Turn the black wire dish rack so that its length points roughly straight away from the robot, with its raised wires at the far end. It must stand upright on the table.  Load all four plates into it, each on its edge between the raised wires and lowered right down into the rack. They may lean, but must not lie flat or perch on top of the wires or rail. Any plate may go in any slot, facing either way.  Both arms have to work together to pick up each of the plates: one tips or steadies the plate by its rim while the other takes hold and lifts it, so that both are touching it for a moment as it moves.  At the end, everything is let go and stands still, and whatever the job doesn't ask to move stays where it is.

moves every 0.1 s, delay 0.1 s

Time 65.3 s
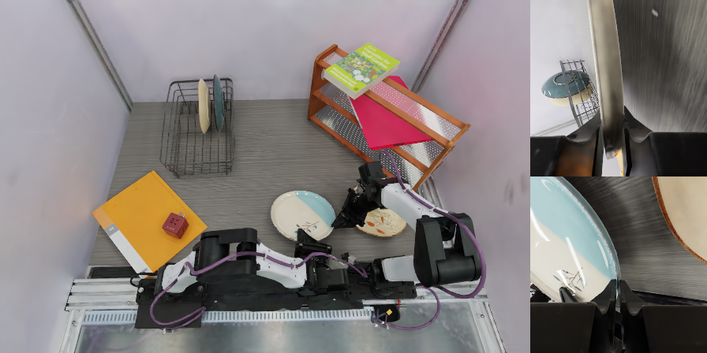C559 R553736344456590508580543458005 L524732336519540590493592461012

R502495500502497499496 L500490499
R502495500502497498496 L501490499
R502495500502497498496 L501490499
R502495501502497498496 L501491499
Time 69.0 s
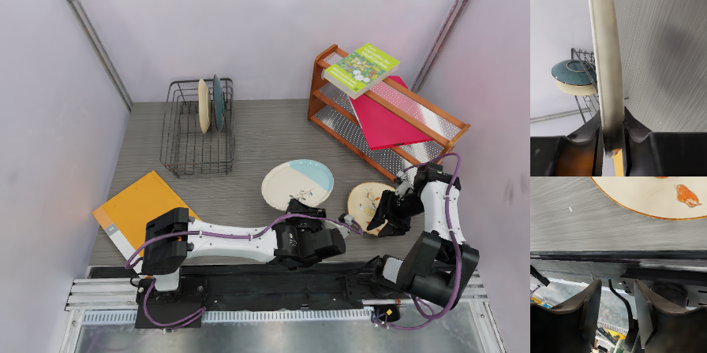C559 R578720333459591508585541467036 L517695345522537590522588459012

R497497501498506503500 L469496515490494494490
R499499500498504502500 L470496514490494493490
L471496515490494492490
L473497515490494491490
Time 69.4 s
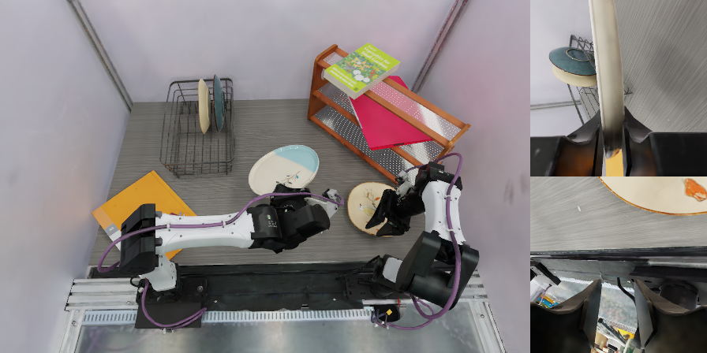C559 R576719333456589508582544462036 L507686351520537591536583458012

L474499515490495490490
L475499515489495490490
L476501515489496489490
L477502516489496488490
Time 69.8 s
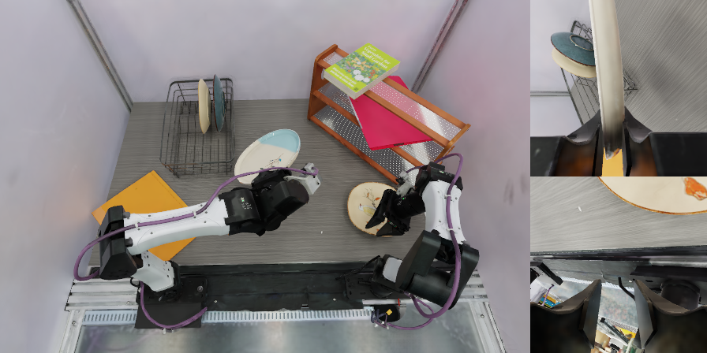C559 R576719333456589508581544461036 L497677357518537591551576459012

L479502516489496487490
L481503517489497486490
L482504517489497485490
L484503518489498483490
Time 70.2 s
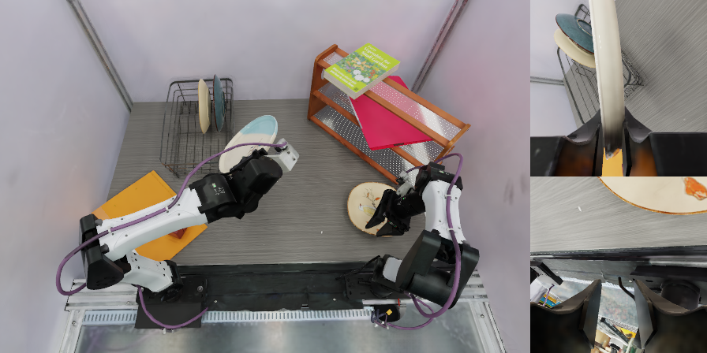C559 R576719333456589508581544461036 L485671363515538591564567462012

L485503518489498482490
L486502519490499480490
L487501520490499479490
L489499521491500477490
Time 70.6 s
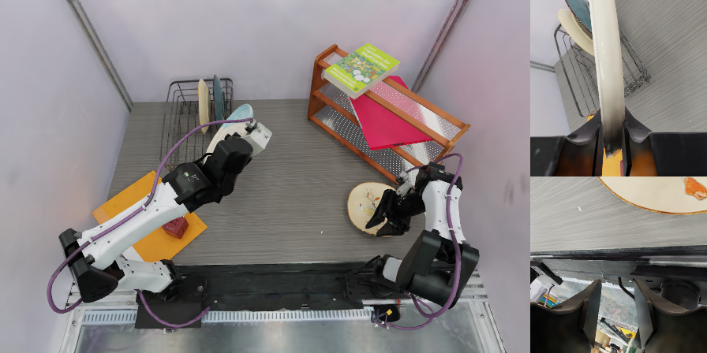C559 R576719333456589508581544461036 L470668370511540591577554467012

L490499521492500476490
L492497522492501475490
L493495523494501473490
L494492525495502472490
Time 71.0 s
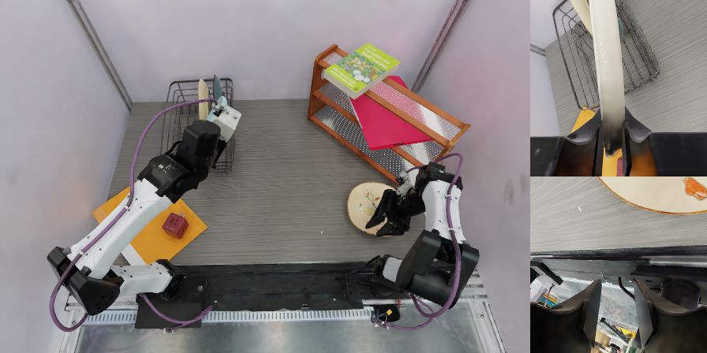C559 R576719333456589508581544461036 L459667374508543590586542472012

L494492526496502471490
L496490528497503471490
L497490529498503470490
L498490532499504470490
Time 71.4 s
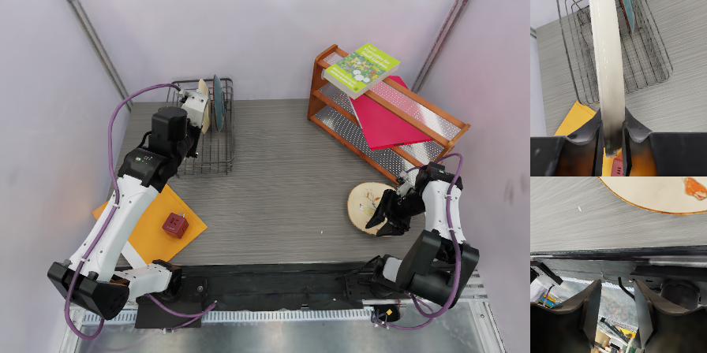C559 R576719333456589508581544461036 L445666380505545589596523483012

L498493535500504470490
L498495539500505470490
L498496543501505470490
L499493547503505469490
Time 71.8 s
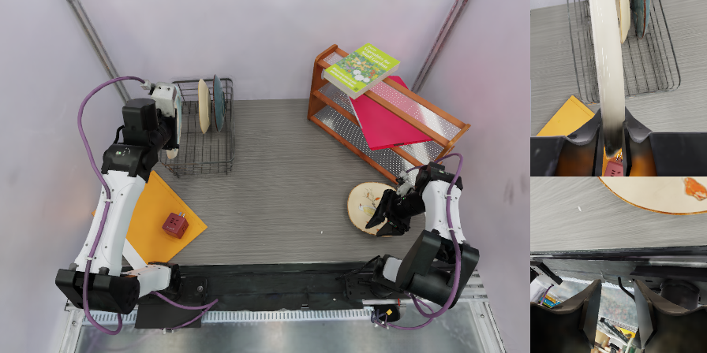C559 R576719333456589508581544461036 L434667384504547588600505493012

L499489550505505469490
L498486551507505469490
L504487556508507473490
L510490559509508477490
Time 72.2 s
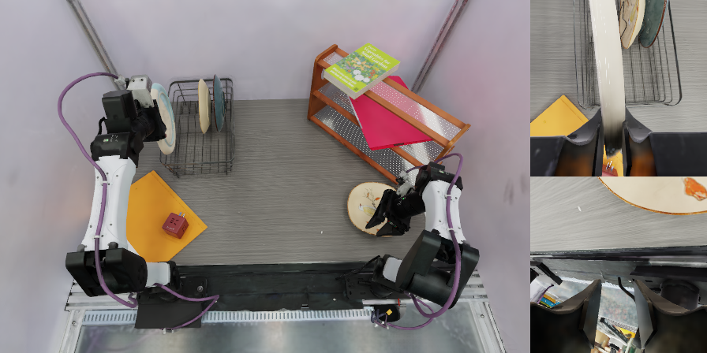C559 R576719333456589508581544461036 L426669392505548587599488501012

L519494563509510482490
L524498565509511485490
L525499566509512487490
L526498567509512488490
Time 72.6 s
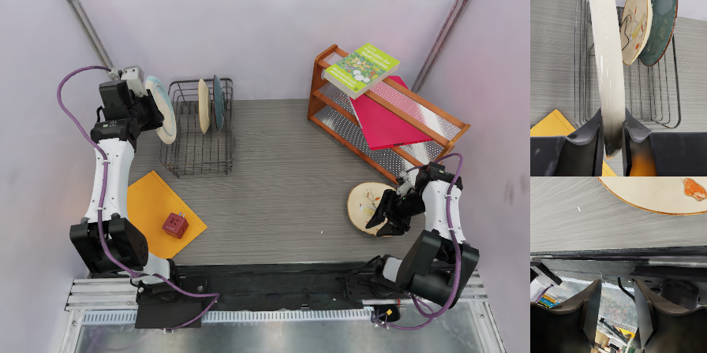C559 R577719333456589508581544461036 L423672404505548588598480505012

L527498567509512489490
L527498566510511489490
L526495552510511490490
L525496548509510490490
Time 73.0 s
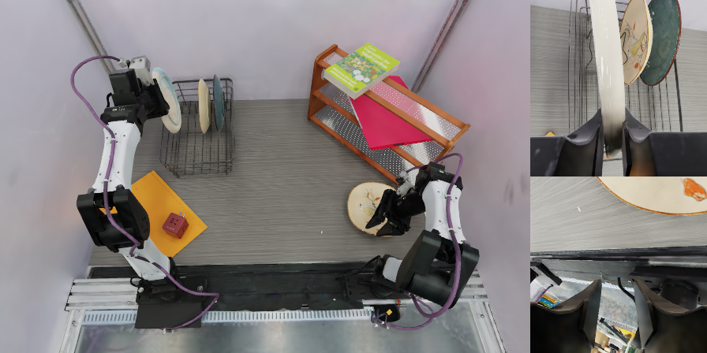C559 R577719334456589508581544461036 L423676418507547588598479503012

L523495544508510490490
L522494545509509490490
L522497543508509490490
L523500538507509490490
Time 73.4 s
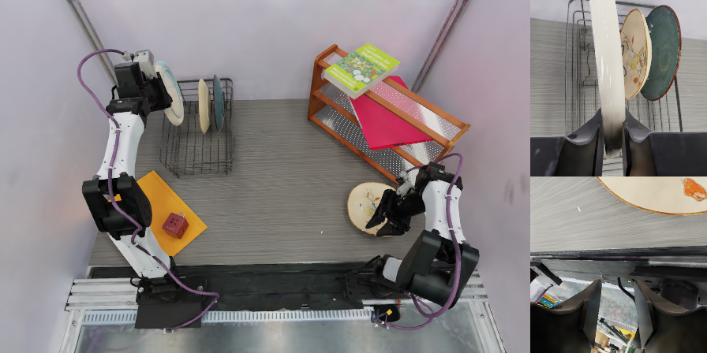C559 R577719334456589508581544461036 L424677427508546588598479502012

L523499535507509490490
L523497533507509490490
L523495530507509491490
L522494530507509491490
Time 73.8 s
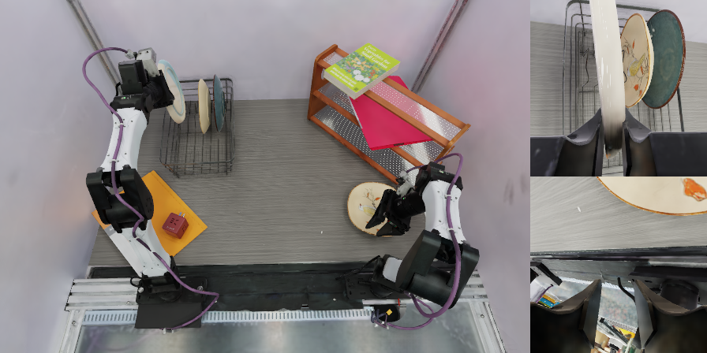C559 R577719334456589508581544461036 L424679430508547588598478502012

L523495529507509491490
L523498528507509490490
L523500526506509490490
L522500523506509490490
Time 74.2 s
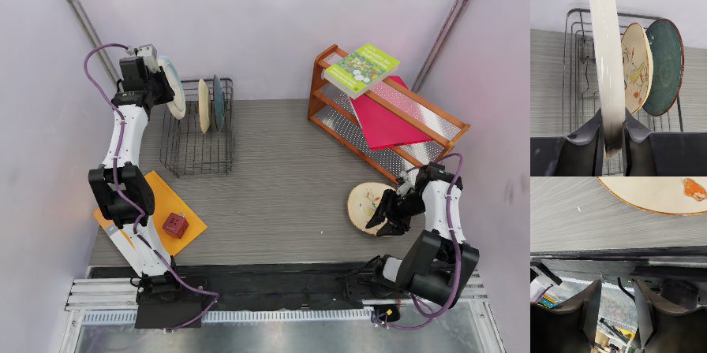C559 R577719334456589508581544461036 L424679434508546589598479502012

L522497522506509491490
L522494521507509491490
L522493521507509491490
L522495520507510491490
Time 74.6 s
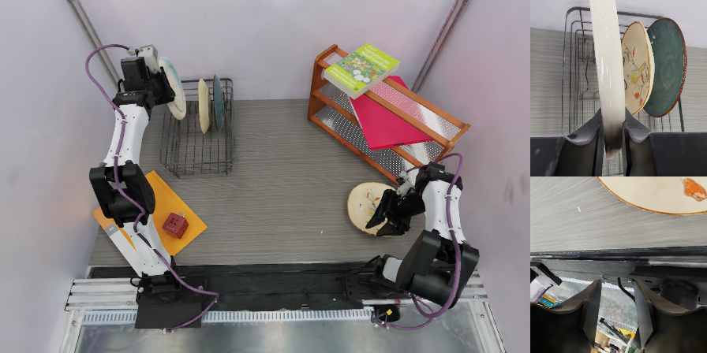C559 R577719334456589508581544461036 L424679435508546589598478503012

L522496518506510491490
L520495512505510492490
L518491507505509494490
L514487503505507496490
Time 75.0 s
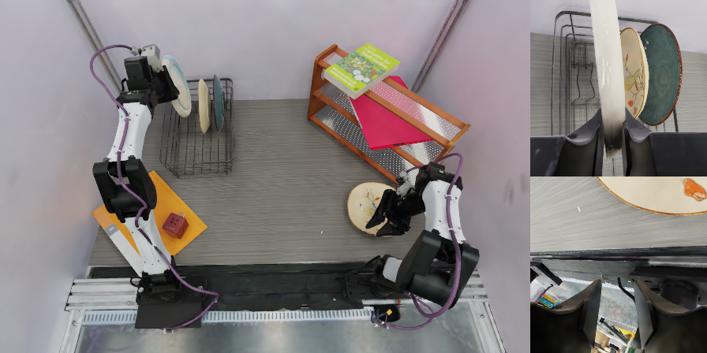C559 R577719334456589508581544461036 L427682439512544589596473500012

L510486501505506497490
L506490499503504499490
L502494498
L500498497
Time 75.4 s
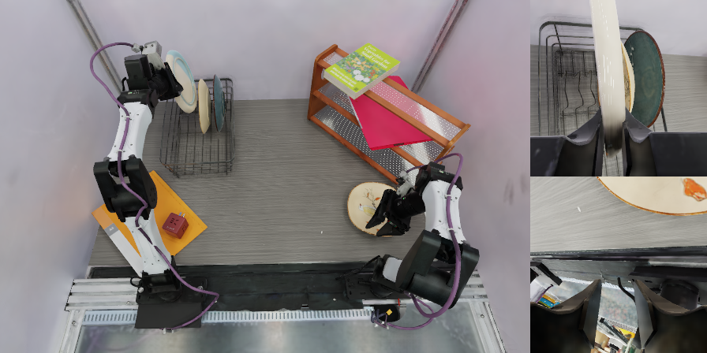C559 R577719334456589508581544461036 L430679440519539590595470493012

L498499497
L498501497
L498501497
L498501497
L498501497
L498501497
L498501497
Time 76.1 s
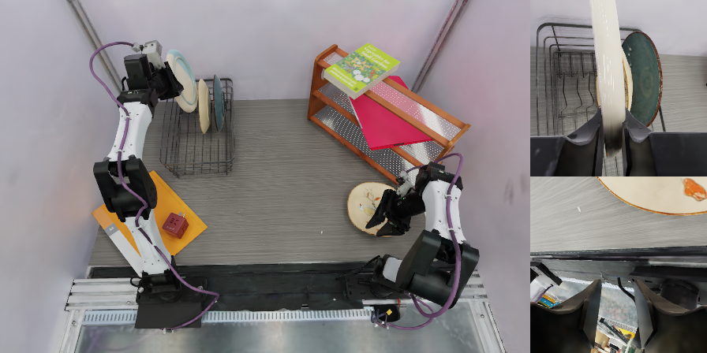C559 R577719334456589508581544461036 L430678440519539590595470493012

L498500498
L498499498
L498498499
L498498499
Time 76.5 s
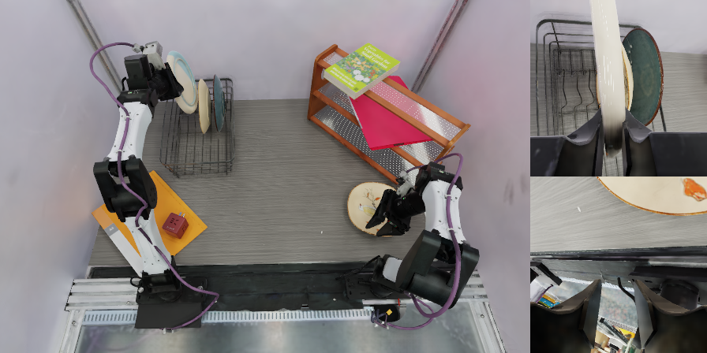C559 R577719334456589508581544461036 L430679440520540589595470493012

L498497499
L499497499
L499497499
L500497499
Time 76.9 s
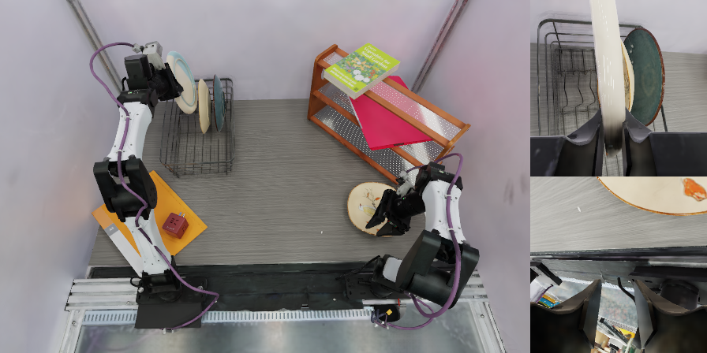C559 R577719334456589508581544461036 L430679440519541589595471493012

L500497499
L500497499
hold
hold
hold
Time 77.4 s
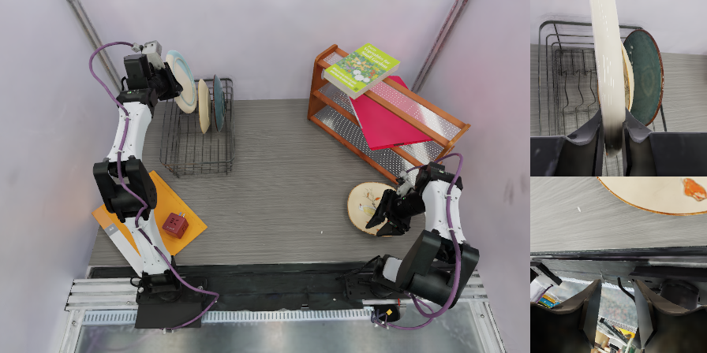C559 R577719334456589508581544461036 L430678439519540590595471493012

L500502501
L500502501
L504505503
L508507505
L509508506498501499490
L511510508
L511510508
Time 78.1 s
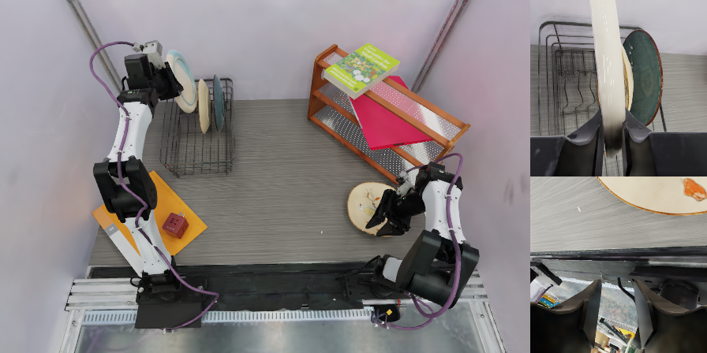C559 R577719334456589508581544461036 L430678439519540590595471493012

L508515508
L505520508
L503524508
L503524508497499499490
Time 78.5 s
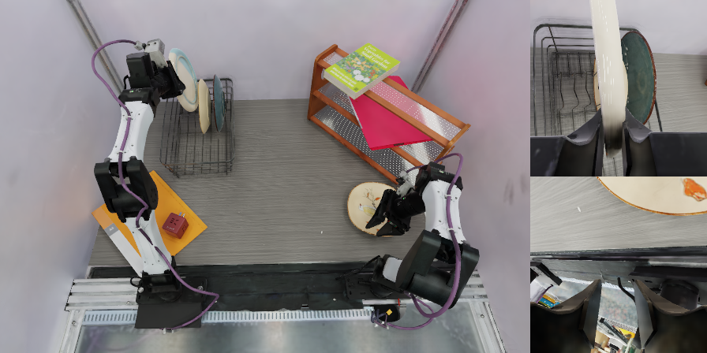C559 R577719334456589508581544461036 L432677439520539590595471492012

L503524508497499499490
L503524508497500499490
L503524508497500499490
L503524508497500499490
L503523507497500499490
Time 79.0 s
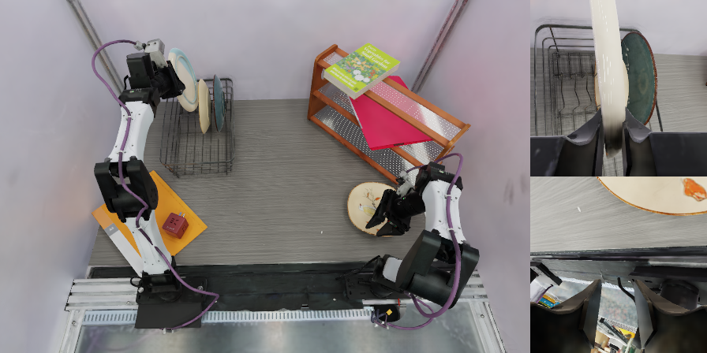C559 R577719334456589508581544461036 L432677440519539590596472492012

L503521506497500499490
L502517504497500499490
L500509502
hold
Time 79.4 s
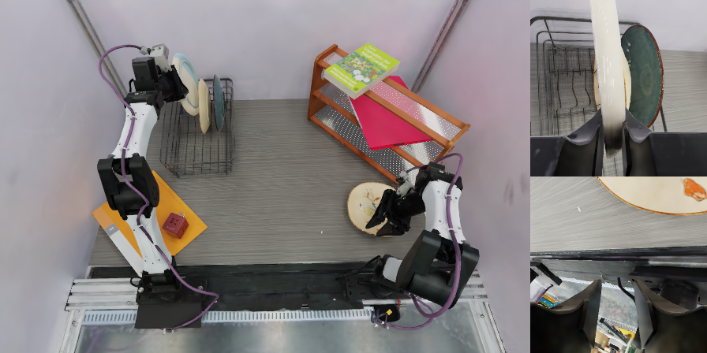C559 R577719334456589508581544461036 L433683441520542589595471492012

L499494499
L499493499
L499493499
L499493499
L499494499
L499494499
L499494499
L499494499
L500494499
L500494499
L500494499
L500494499
L500494499
L500494499
L500494499
L500499499
L500504499
L500509500500500500490
L500515501499500500490
L500521501497501500490
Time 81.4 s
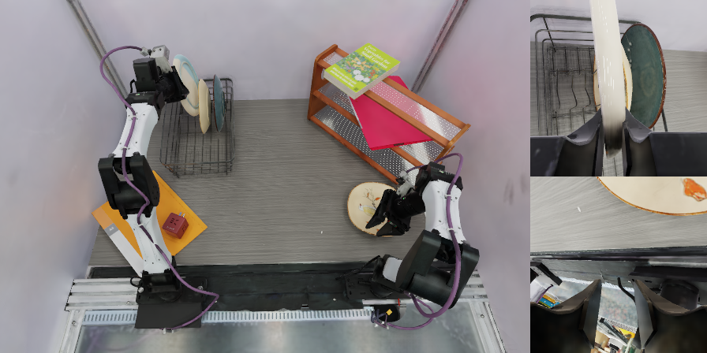C559 R577719334456589508581544461036 L433684442520541589595470493012

L500525502496501500490
L499529502495501500490
L499534503494501500490
L499538503493502500490
L499542504492502500490
L499550505491502501490
L498558505490502502490
